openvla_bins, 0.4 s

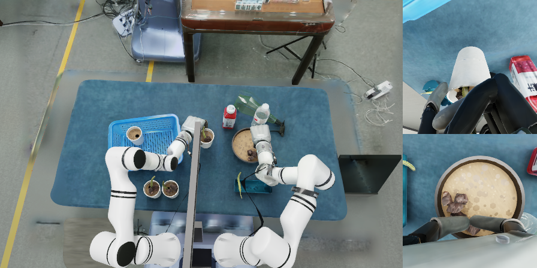R 249 39 1269, -8 43 90, -11 -90 42, 0, tips -3 103 105, -18 103 140, -21 81 87, -36 80 73, -52 81 66. L 5 9 1250, 49 45 74, 27 -89 36, 71, tips 5 79 136, 16 140 148, 23 71 93, 31 80 72, 46 87 62. Camera 1314, -2 -38 -93

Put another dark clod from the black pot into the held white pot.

141 119 152 132 115 111 79 127 127 133 127 134 131 128 128 128 128 128 128 128 128 128 128 128 128 128 128 128 120 128 128 128 128 128 128 128 128 128 128 128 128 128 128 128
